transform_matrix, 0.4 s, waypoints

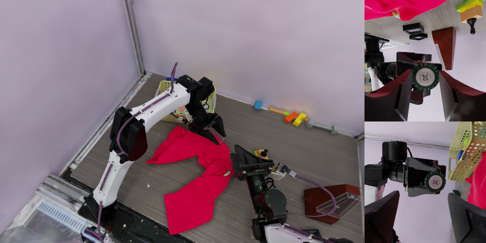R 343 -63 189, 86 50 11, 13 1 -99, 69. L 383 14 169, -14 -60 -79, 94 -32 7, 38. Camera -12 -10 803, 53 23 -82, 40 -92 0
right matrix: 0.492 0.127 0.861 0.343 -0.868 0.006 0.496 -0.063 0.058 -0.992 0.113 0.189; gripper: 0.069
left matrix: 0.296 0.944 -0.144 0.383 0.732 -0.321 -0.601 0.014 -0.614 0.073 -0.786 0.169; gripper: 0.038

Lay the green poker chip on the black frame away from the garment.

right matrix: 0.472 0.112 0.874 0.341 -0.882 0.070 0.467 -0.060 -0.009 -0.991 0.132 0.195; gripper: 0.070
left matrix: 0.264 0.953 -0.149 0.375 0.670 -0.292 -0.683 -0.004 -0.694 0.080 -0.715 0.198; gripper: 0.031
